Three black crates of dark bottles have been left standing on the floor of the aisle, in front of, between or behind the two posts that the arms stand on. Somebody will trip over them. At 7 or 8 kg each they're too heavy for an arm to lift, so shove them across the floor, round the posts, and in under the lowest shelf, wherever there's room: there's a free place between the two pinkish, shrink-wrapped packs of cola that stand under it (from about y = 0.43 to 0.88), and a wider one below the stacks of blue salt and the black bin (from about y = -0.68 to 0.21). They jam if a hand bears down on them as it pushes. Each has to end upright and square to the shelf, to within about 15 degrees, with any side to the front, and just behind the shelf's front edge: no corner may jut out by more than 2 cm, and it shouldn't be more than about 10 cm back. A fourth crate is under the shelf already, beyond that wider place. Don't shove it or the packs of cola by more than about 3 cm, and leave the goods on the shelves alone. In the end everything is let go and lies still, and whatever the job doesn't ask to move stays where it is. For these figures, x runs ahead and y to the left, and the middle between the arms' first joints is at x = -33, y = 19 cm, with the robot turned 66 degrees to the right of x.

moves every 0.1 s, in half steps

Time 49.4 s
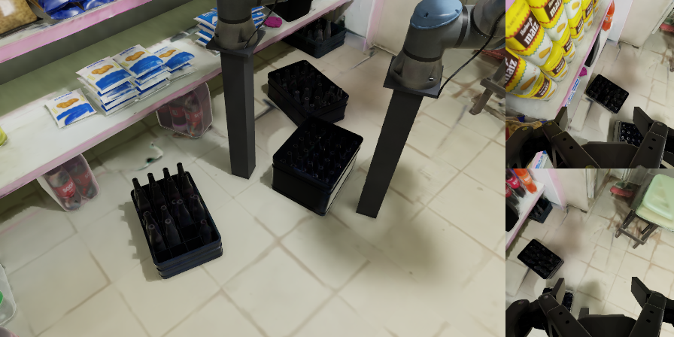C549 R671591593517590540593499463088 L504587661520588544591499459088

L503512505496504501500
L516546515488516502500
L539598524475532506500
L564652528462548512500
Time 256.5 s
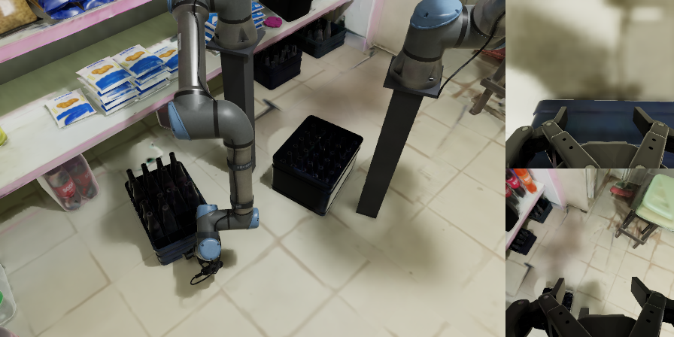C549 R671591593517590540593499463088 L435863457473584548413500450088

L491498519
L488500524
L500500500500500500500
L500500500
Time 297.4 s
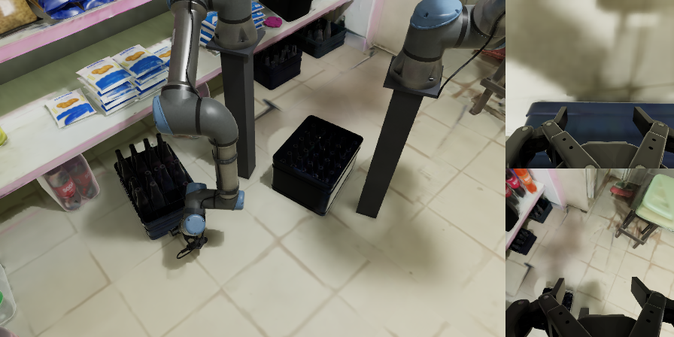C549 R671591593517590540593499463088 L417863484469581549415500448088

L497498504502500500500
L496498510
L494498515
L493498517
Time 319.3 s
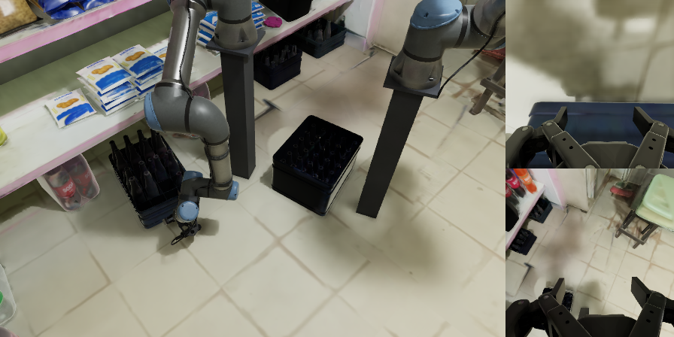C549 R671591593517590540593499463088 L409863498468581549415500447088

L492500489502500500500
L483500481
L482500483
L490500502
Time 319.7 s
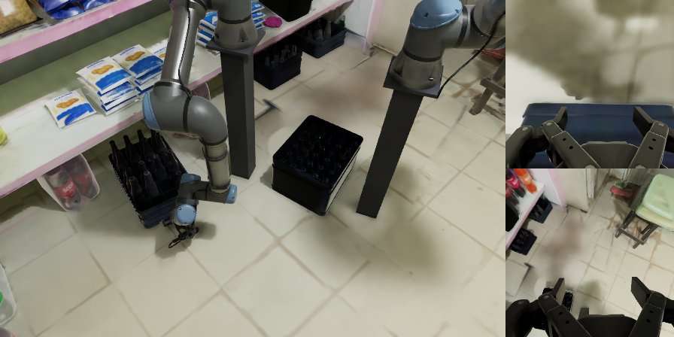C549 R671591593517590540593499463088 L407863496468581550415500447088

L496500516
L493498519
L495498519
L495498519
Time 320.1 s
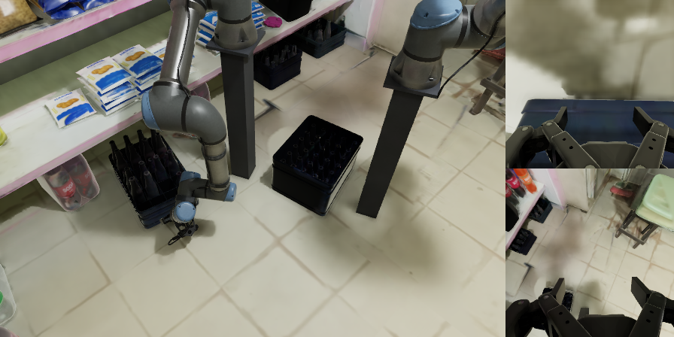C549 R671591593517590540593499463088 L406863499468581550415500447088

L495498517
L493498519
L493498519
L493498519
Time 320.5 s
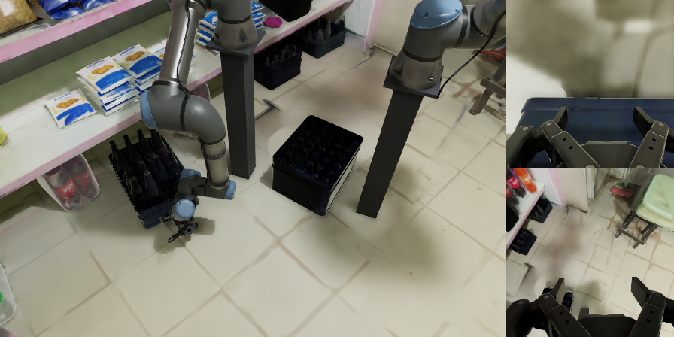C549 R671591593517590540593499463088 L405862500469582549415499447088

L492498525
L491498529
L491498531
L491498535
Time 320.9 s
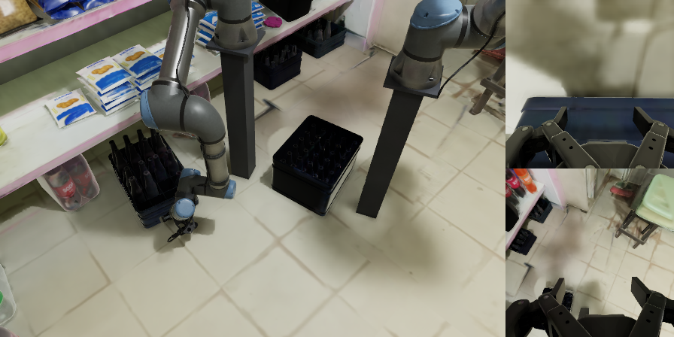C549 R671591593517590540593499463088 L406862501469582549415499447088

L500500500500500500500
L500500500
L505502495
L499500494
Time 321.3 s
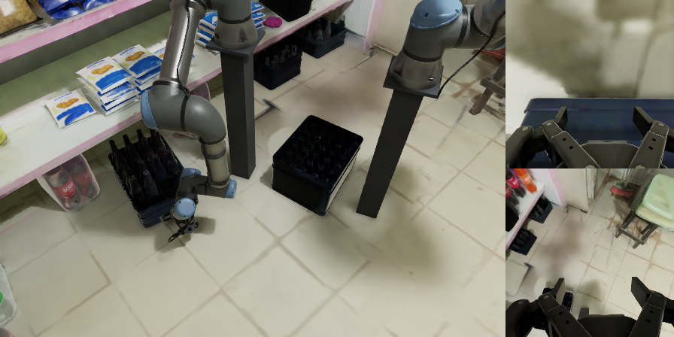C549 R671591593517590540593499463088 L406862500468582548415499447088

L501502494
hold
L499500508504500501500
L498498516508500501500
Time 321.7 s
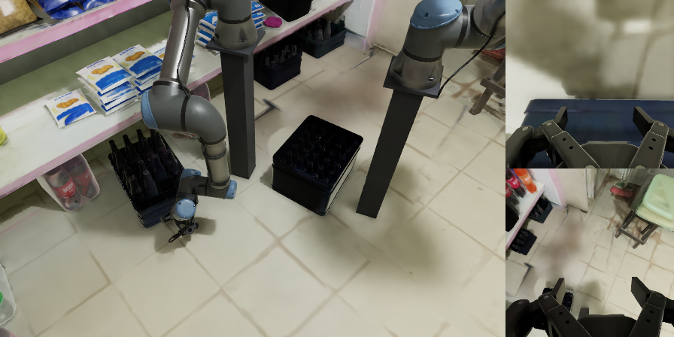C549 R671591593517590540593499463088 L406862500468581549416500446088

L497498520508500501500
L495498519
L495498519
L494498525
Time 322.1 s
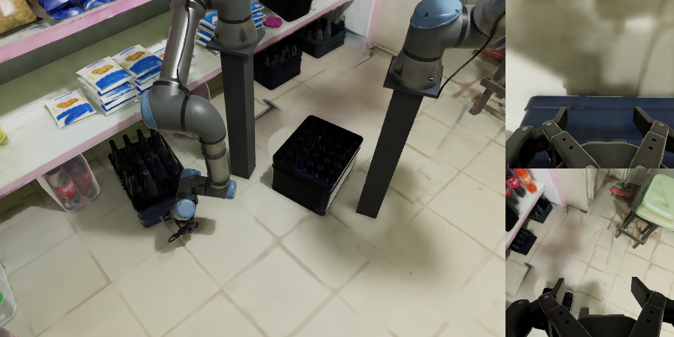C549 R671591593517590540593499463088 L406862502468581550415500447088

L493498533
L492498537
L492498537
L492498539
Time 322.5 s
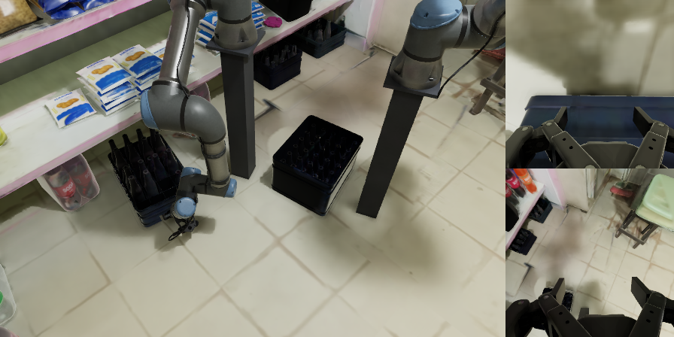C549 R671591593517590540593499463088 L406862502468581550416500446088

L500500500500500500500
L500500500
L512504478
L502502484
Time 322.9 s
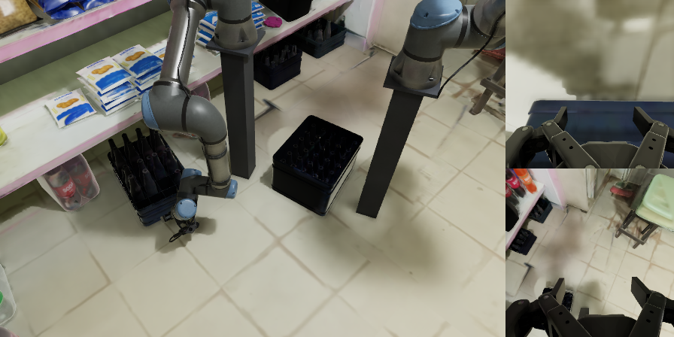C549 R671591593517590540593499463088 L406862501468581550416499446088

hold
L499500508502500500500
L498498516504502501500
L495498519
L495498521
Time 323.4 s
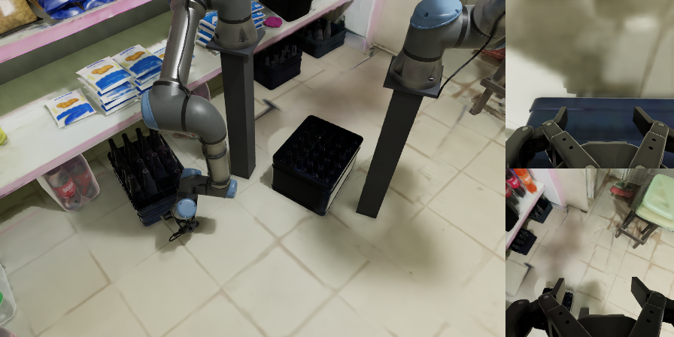C549 R671591593517590540593499463088 L406862503468580551415500447088

L495498519
L497498522
L497498520500498500500
L494498525
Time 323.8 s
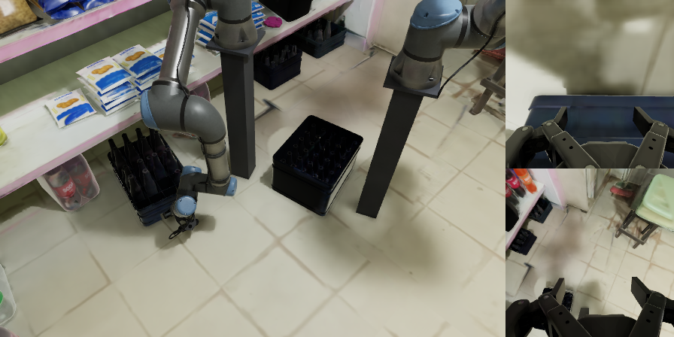C549 R671591593517590540593499463088 L406861505468581550416500446088

L494498525
L493498531
L500500500500500500500
L500500500
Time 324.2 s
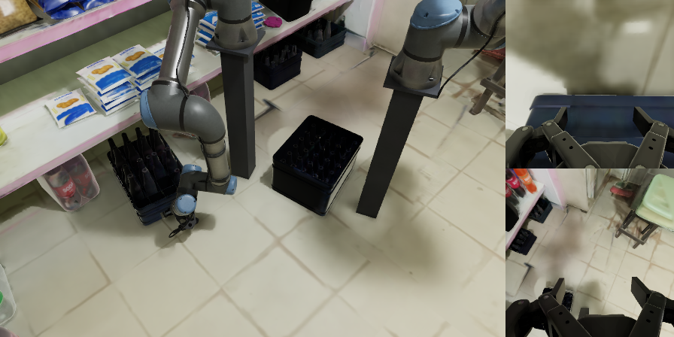C549 R671591593517590540593499463088 L406862505468581550416500446088

L506502485
L503498480
L502500484
L493504481
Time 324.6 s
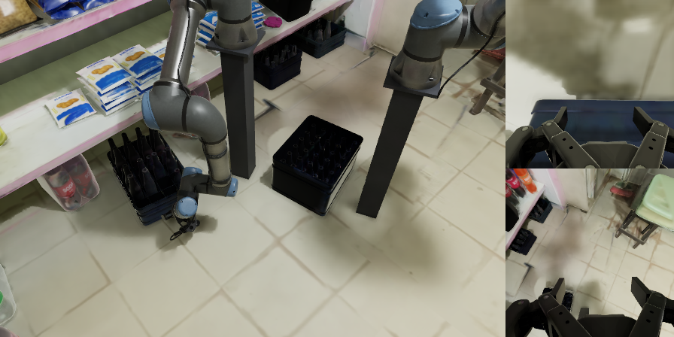C549 R671591593517590540593499463088 L407862503468581550416499446088

L483506481502500500500
L480508483
L488504500
L494500513
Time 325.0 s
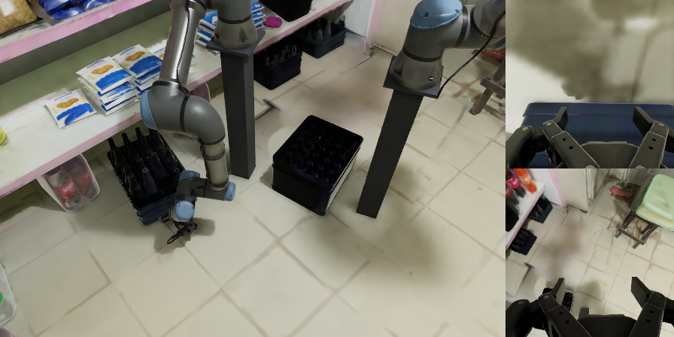C549 R671591593517590540593499463088 L404863501468580550416500446088

L495498519
L495498519
L495498519
L495498519
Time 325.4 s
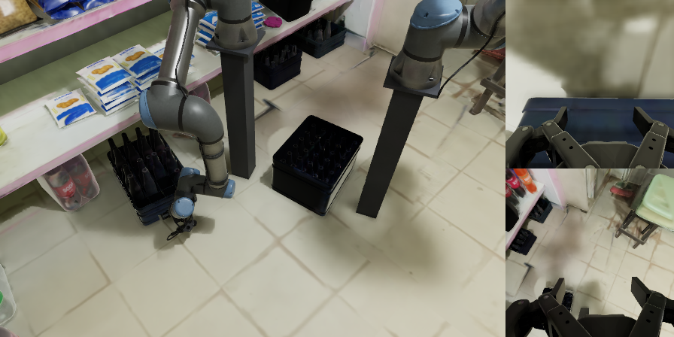C549 R671591593517590540593499463088 L403862504468580550416500446088

L495498519
L495498521502498500500
L495498521
L494498527
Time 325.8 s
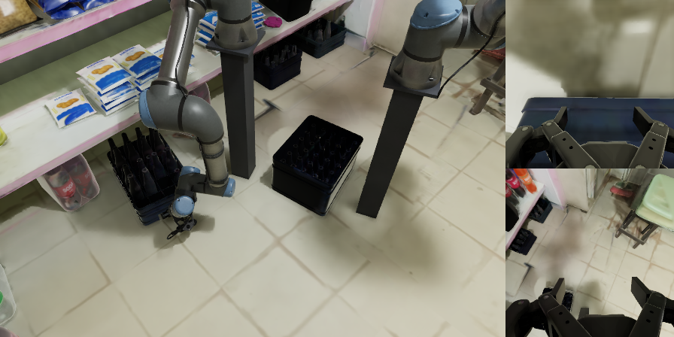C549 R671591593517590540593499463088 L403862504468581549416499446088

L493496533
L492496535
L500500500500500500500
L500500500
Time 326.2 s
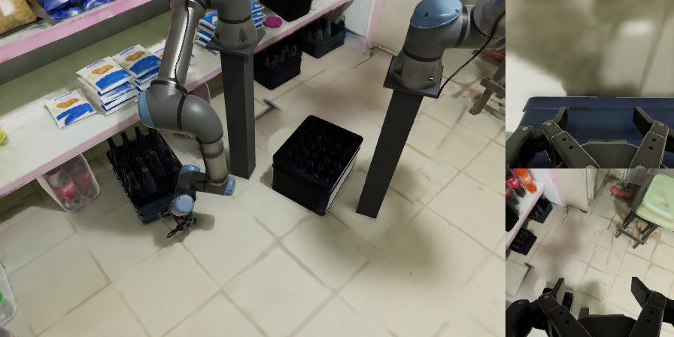C549 R671591593517590540593499463088 L403862506468581549416499446088

L506504485
L500498488
L500500488
hold
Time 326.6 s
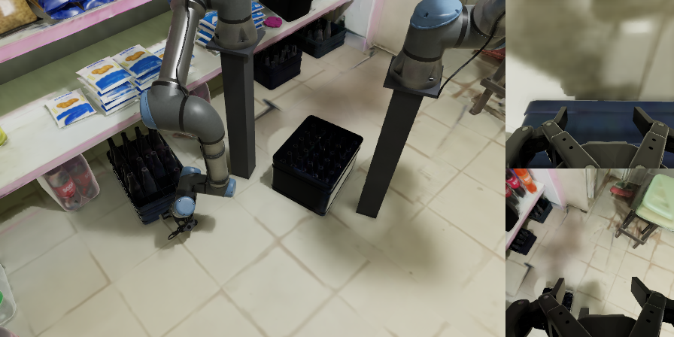C549 R671591593517590540593499463088 L404863504467581549416499446088

L499498504
L498498512502500498500
L495496517
L494496515
L496496516
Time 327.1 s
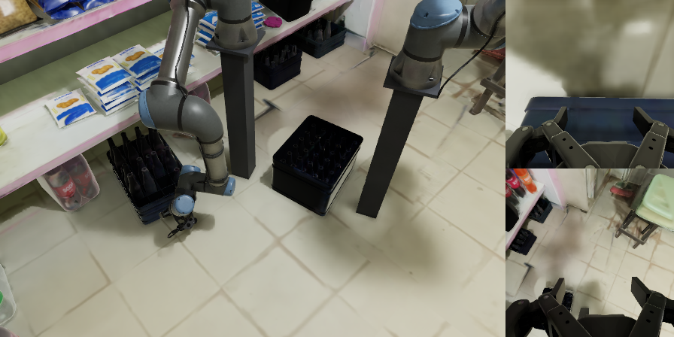C549 R671591593517590540593499463088 L404862506468581550416500446088

L495496519
L494496527
L493496531504498501500
L491496533
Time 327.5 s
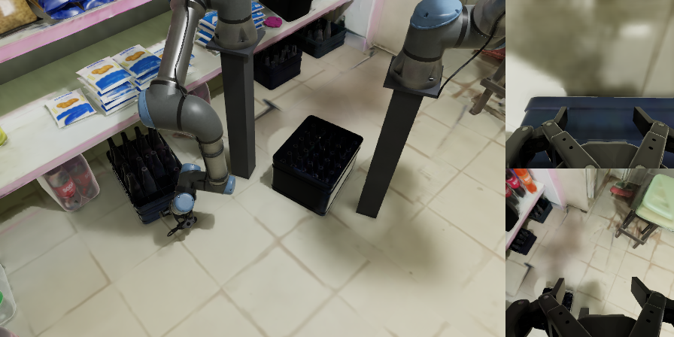C549 R671591593517590540593499463088 L403862507468581549416499445088

L492498535
L492496537
L500500500500500500500
L500500500
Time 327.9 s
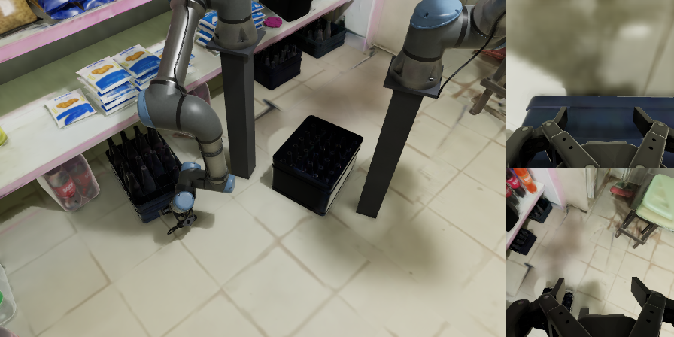C549 R671591593517590540593499463088 L403862508468581549416500445088

L506504485
L500500488
L501500492
L499498508502500500500
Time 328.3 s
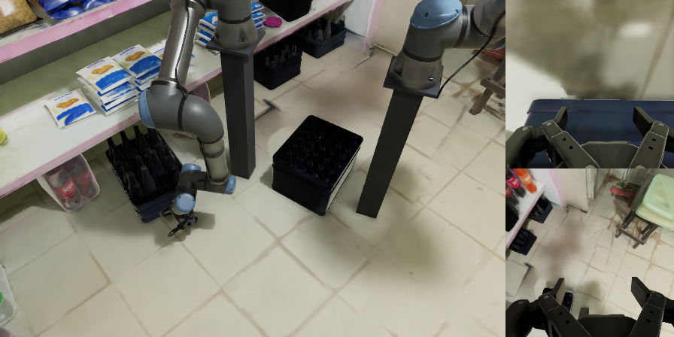C549 R671591593517590540593499463088 L404862507467581549417500445088

L496498512504500501500
L495498517
L495498519
L497498522
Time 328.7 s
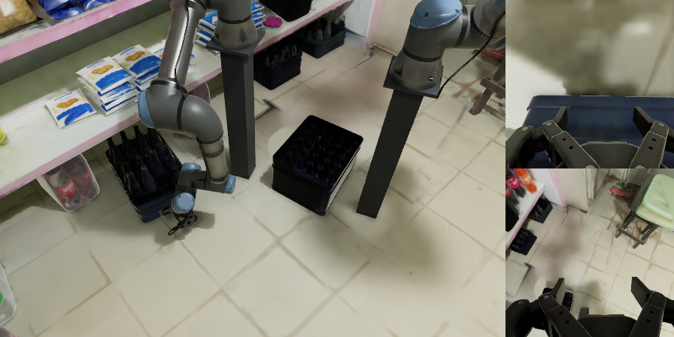C549 R671591593517590540593499463088 L403862509467580550416500445088

L497498522
L496496528
L493496533
L492496535
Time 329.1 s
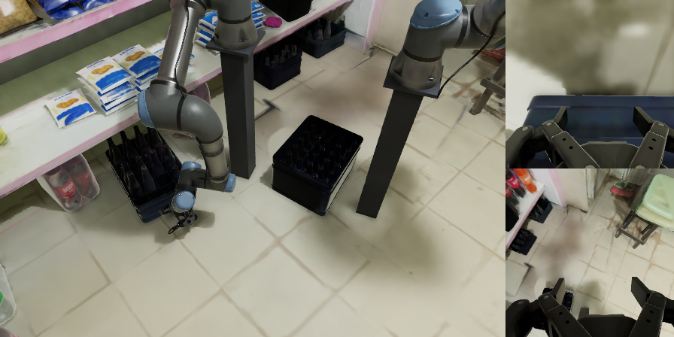C549 R671591593517590540593499463088 L404862508467581549417499445088

L500500500500500500500
L500500500
L511506465
L504504472
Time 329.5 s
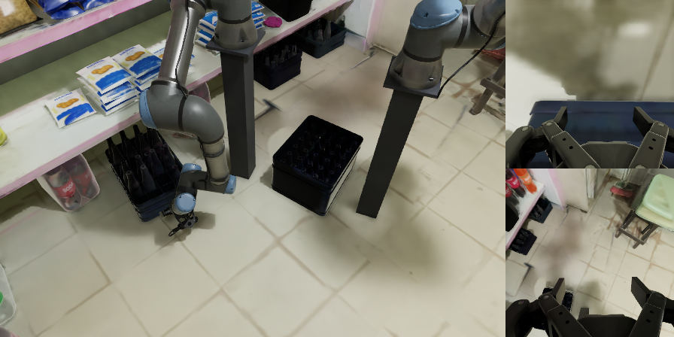C549 R671591593517590540593499463088 L404862507467581549417499445088

L503500494
L499498508502500500500
L498498514504500501500
L495498517
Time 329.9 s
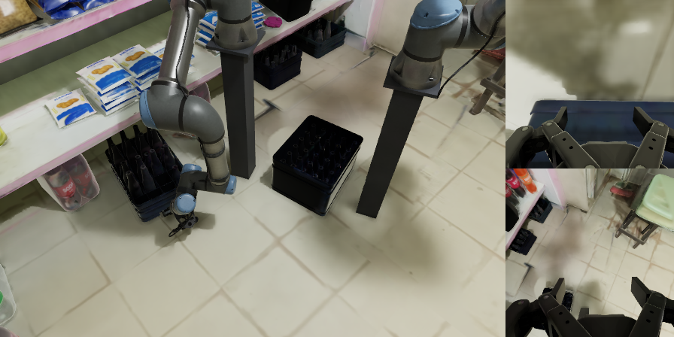C549 R671591593517590540593499463088 L404862507467580550417500445088

L495498521
L495498521
L495498521
L497498520
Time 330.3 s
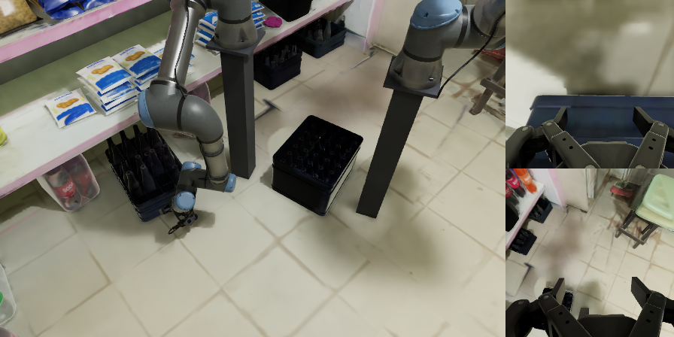C549 R671591593517590540593499463088 L403861511467580550416500445088

L497498522
L497498518
L497498522
L496498528504498501500
